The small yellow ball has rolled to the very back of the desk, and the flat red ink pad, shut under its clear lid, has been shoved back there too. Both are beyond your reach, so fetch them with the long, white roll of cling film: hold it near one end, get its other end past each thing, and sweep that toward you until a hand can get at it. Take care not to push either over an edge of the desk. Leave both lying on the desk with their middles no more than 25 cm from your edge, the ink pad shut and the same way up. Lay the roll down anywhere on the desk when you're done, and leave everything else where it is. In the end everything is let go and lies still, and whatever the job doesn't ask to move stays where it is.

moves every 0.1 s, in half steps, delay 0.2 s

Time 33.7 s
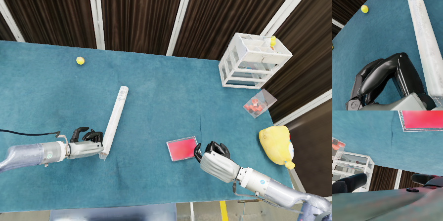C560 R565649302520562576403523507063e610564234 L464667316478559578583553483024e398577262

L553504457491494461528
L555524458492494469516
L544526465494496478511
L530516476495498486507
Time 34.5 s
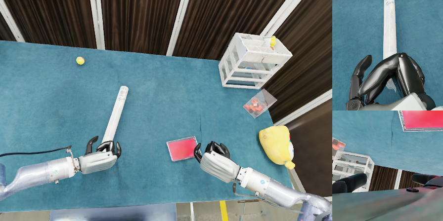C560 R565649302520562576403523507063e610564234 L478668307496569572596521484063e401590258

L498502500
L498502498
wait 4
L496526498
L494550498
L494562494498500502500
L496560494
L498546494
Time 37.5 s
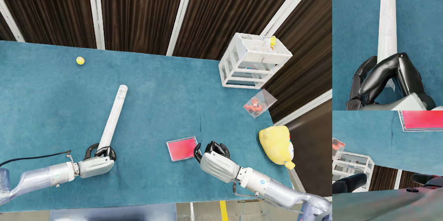C560 R565649302520562576403523507063e610564234 L475680305494571570596523485035e405597256

L504490506
L504490506
L504494504
L502496502
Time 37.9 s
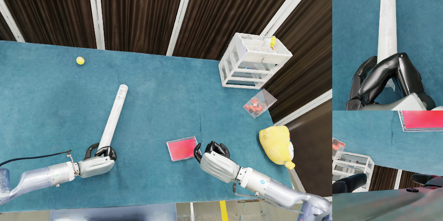C560 R565649302520562576403523507063e610564234 L475679306495571571596522485035e405597256

hold
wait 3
L481478515501502514490
L462456531502504526490
L436454554503506538490
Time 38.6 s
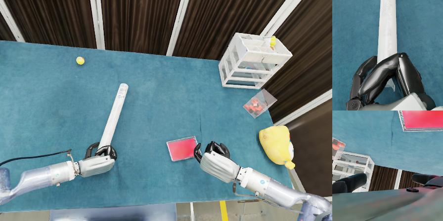C560 R565649302520562576403523507064e610564234 L474678306493570571595526484035e404592258

L424466561505508548490
L419472565506510553490
L422476563506510553490
L420480563508510553490
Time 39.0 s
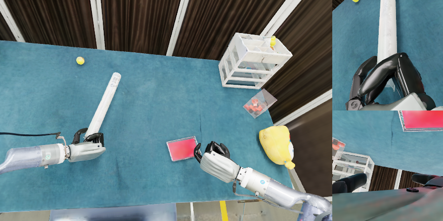C560 R565649302520562576403523507064e610564234 L461670318476563574582554480035e402573266

L422482563508510553490
L422482563508512553490
L421480565510514553490
L419482565512514553490
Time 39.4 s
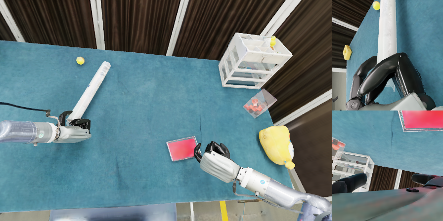C560 R565649302520562576403523507064e610564234 L445666331461547579555581479035e410559272

L419484565512514553490
L422486561510514553490
L424486563510516553490
L424486563513516551490
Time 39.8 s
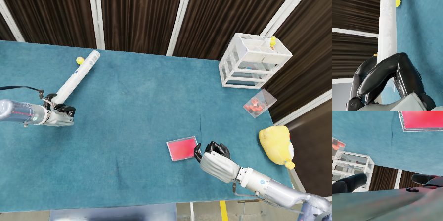C560 R565649302520562576403523507064e610564234 L429663344455525586519597482035e423554276

L424488561515516551490
L424492559515514551490
L426492559513516549490
L447498547509514539490
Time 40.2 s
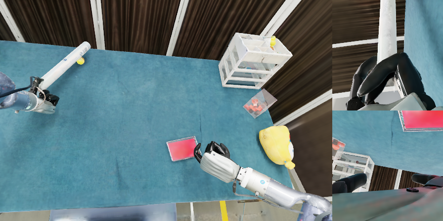C560 R565649302520562576403523507064e610564234 L413661356460501592483598492035e434561278

L460504533508510529490
L479506513503506514490
L488502503
L494498502
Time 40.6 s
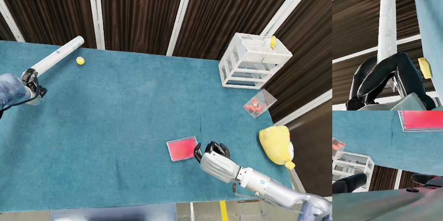C560 R565649302520562576403523507064e610564234 L405661363468489594463593498035e439570278

L492496501
L494498502
L494496502
L494498502
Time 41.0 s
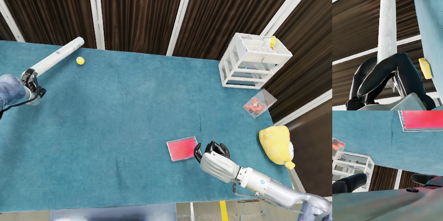C560 R565649302520562576403523507064e610564234 L405661364468489594463593498035e439571278

hold
hold
hold
hold
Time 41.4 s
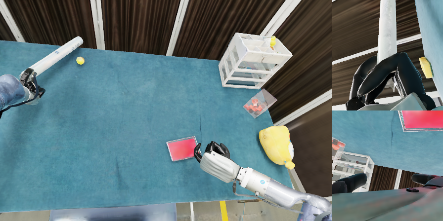C560 R565649302520562576403523507064e610564234 L405661364468489594463593499035e439572277

L500522500500498500490
L500546500
L511558493498498502490
L515552491
L524530494498506502490
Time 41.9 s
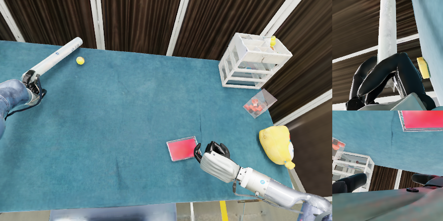C560 R565649302520562576403523507064e610564234 L404666364465488593463593499035e440578276

L520512493498508500490
L514500501500508498490
L511496511502512498490
L503498508502514498490
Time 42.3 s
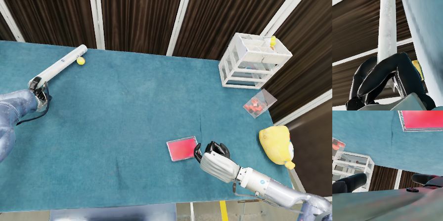C560 R565649302520562576403523507064e610564234 L409671363471489595462592500035e440583274

L502500506500514498490
L504498506500512498490
L508498507500514498490
L510500505502514498490
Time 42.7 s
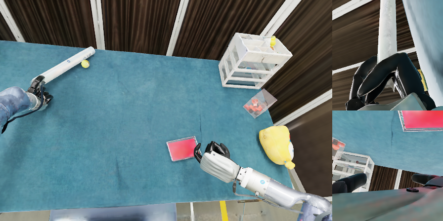C560 R565649302520562576403523507064e610564234 L410671365483488598462592504035e434582275

L510498503502514498490
L510498501500514498490
L512498501500512498490
L514500497500514498490
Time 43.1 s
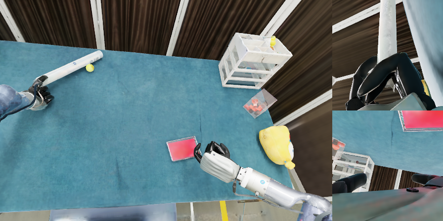C560 R565649302520562576403523507064e610564234 L413671365494488599462592509035e429582274

L514500497500514498490
L510498497500512496490
L514498495500514498490
L510498495500512498490
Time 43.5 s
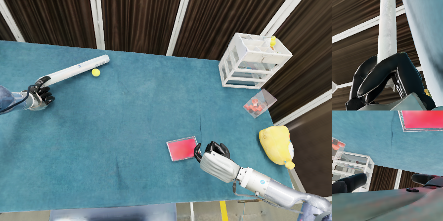C560 R565649302520562576403523507064e610564234 L416671365507488599464592514035e424581274

L511500493500510498490
L511500493500510498490
L511500493498508496490
L511500493498508498490
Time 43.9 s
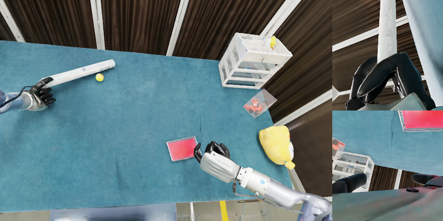C560 R565649302520562576403523507064e610564234 L419671363516488598465592517035e421581273

L510498495500508500490
L506500496
hold
hold
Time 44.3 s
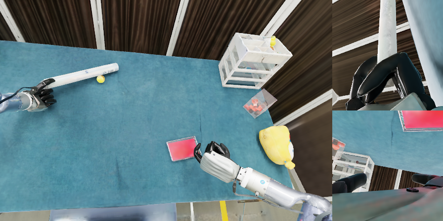C560 R565649302520562576403523507064e610564234 L420671362521488597466592519035e419581272

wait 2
L500500494500504498490
L501500488500510500490
L499500484500512500490
L501500484500512500490
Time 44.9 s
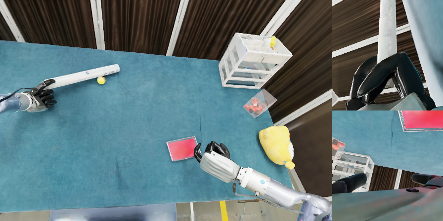C560 R565649302520562576403523507064e610564234 L420671361524488596467592520035e418581272

L501500484498512498490
L503498482498512498490
L503498482500514500490
L505500484500512500490
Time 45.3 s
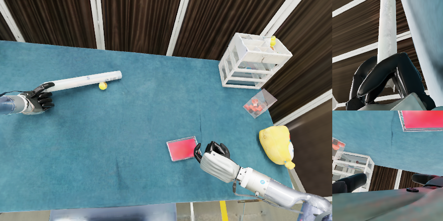C560 R565649302520562576403523507064e610564234 L421671357534489593469592523035e414581271

L507500484500514500490
L507498484500514498490
L507498482500512498490
L511500481500512500490
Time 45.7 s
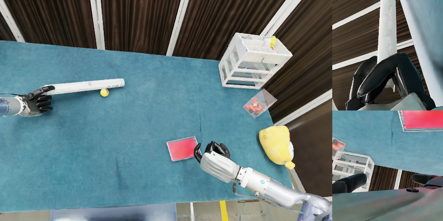C560 R565649302520562576403523507064e610564234 L422671354543489589472593525035e411581269

L511500481500512500490
L509498483500512498490
L507498482500512498490
L507498484500512500490
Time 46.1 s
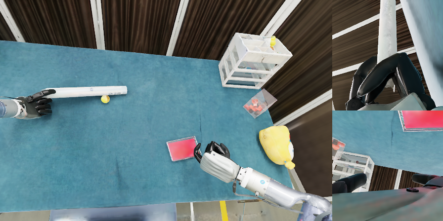C560 R565649302520562576403523507064e610564234 L424671350551488585474593528035e409581268

L507500484500510500490
L505498486500508500490
L503500486500506498490
L505500486500508498490
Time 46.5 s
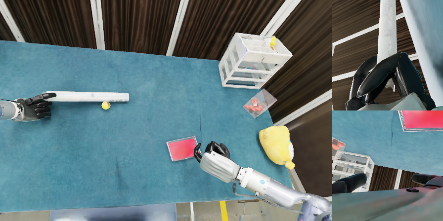C560 R565649302520562576403523507064e610564234 L426671347557489581476592530035e408581267

L503500492
L504500496
hold
hold
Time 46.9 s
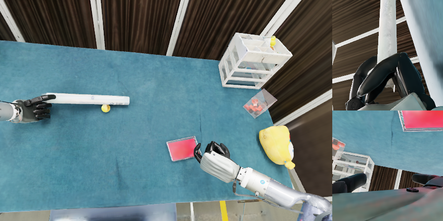C560 R565649302520562576403523507064e610564234 L426671345560488579478592531035e407581267

hold
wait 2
L497498492500504500490
L491500483500508502490
L490502477500510502490
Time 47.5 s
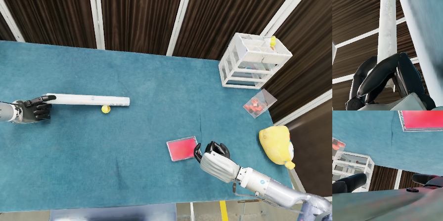C560 R565649302520562576403523507064e610564234 L426671344561488578478593531035e407581267

L490500475500510500490
L490500469500508500490
L490500467500508500490
L490500463498506500490
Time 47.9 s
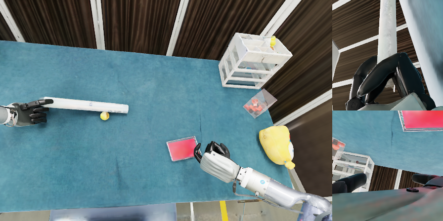C560 R565649302520562576403523507064e610564234 L425671339567488573480592533035e404581265

L491500459498506500490
L491500453
L491500449
L492500445
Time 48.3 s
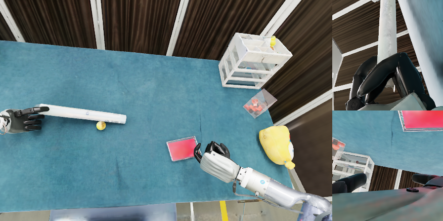C560 R565649302520562576403523507064e610564234 L423671330571489570481592534035e399577263

L492498445
L494498447
L494500447
L493500453
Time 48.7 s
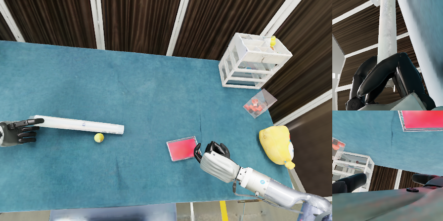C560 R565649302520562576403523507064e610564234 L423671319571489570481592533035e391572257

L495500456
L496498464
L496500468
L497500482
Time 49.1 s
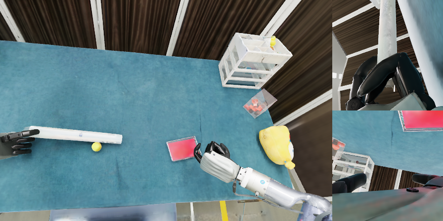C560 R565649302520562576403523507064e610564234 L422671309570489570481592533035e386570251

L498500494
hold
hold
hold
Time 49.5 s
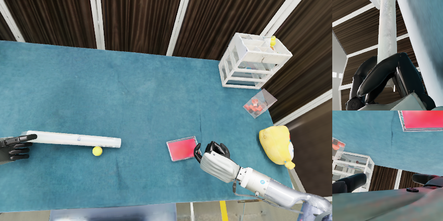C560 R565649302520562576403523507064e610564234 L421671307570489571481592533035e385567250

L506480504492490497490
L509460509482482495490
L512468505474476492490
L510486495468472492490
L513498487470476492490
L515500489476480494490
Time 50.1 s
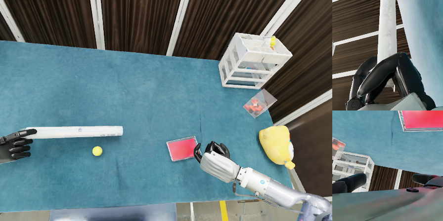C560 R565649302520562576403523507064e610564234 L423665308554500584483598511035e388559255

L517506485473476490490
L519508481467472486490
L523510480467472482490
L525510480471474482490
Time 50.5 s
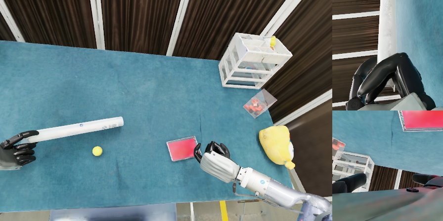C560 R565649302520562576403523507064e610564234 L425666306535515592492599487035e395554262

L519508483475478482490
L515506485477480484490
L517510483475476480490
L523512482474472476490
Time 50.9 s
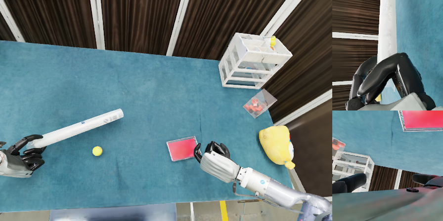C560 R565649302520562576403523507064e610564234 L429668302519530593510594468035e402555267

L521512479474472474490
L519512479476474472490
L515512481480476475490
L515512483484478477490
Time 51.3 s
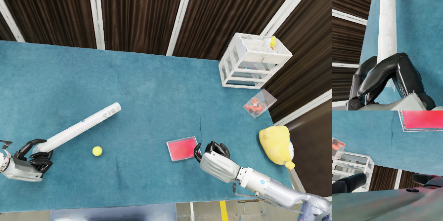C560 R565649302520562576403523507064e610564234 L433670299506546589536582455035e402559268

L515514483482474473490
L521514483480470467490
L521514481482472467490
L519514481486474469490
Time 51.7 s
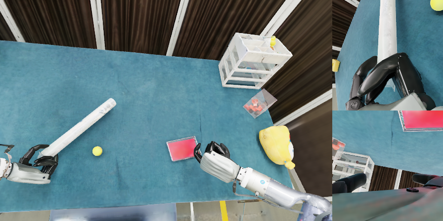C560 R565649302520562576403523507064e610564234 L437672296499557582560566454035e399568265

L517514485488474469490
L517514485490476469490
L519526485490476469490
L521538485490474467490
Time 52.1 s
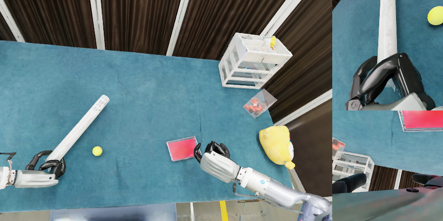C560 R565649302520562576403523507064e610564234 L440675293498565576581546463035e397580259

L519540489494480476490
L513540489497488482490
L506522494501494490490
L506506494
